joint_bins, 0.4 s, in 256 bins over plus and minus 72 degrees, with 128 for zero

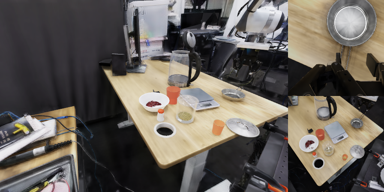R joints -29 33 -20 -109 24 126 20, 404 -411 111, -3 24 -97, 100 10 -1, 48. Camera 204 528 418, 66 -58 -49, -67 -75 -2

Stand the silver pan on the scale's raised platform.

126 132 128 128 132 131 129 137
